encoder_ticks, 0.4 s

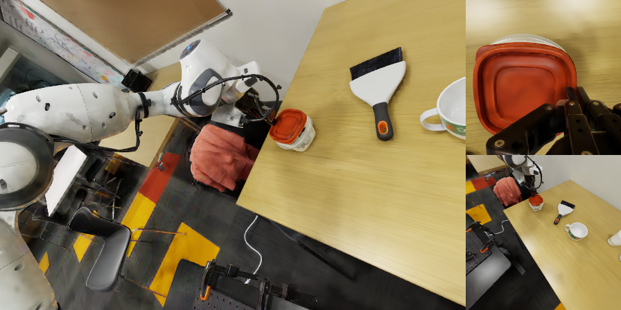R joints 11 42 -15 -99 15 140 8, 671 -23 109, 2 1 -100, 36 93 2, 6. Camera 239 -514 631, 37 72 -59, 26 -69 -67
2173,2521,1881,926,2218,3644,2143,6

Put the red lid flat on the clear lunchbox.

2179,2529,1872,942,2205,3622,2149,0
